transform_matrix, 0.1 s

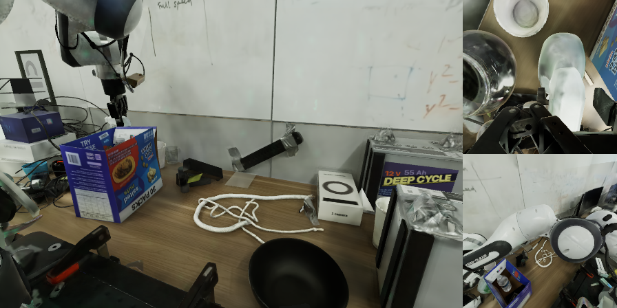R 611 534 235, 10 6 -99, -84 -53 -12, 52. Camera 1 -245 416, 84 42 -34, 44 -90 -3
matrix: 0.537 -0.837 0.101 0.611 -0.844 -0.533 0.063 0.534 0.001 -0.119 -0.993 0.235; gripper: 0.052

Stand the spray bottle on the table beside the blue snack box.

matrix: 0.525 -0.844 0.113 0.612 -0.851 -0.519 0.076 0.539 -0.005 -0.136 -0.991 0.229
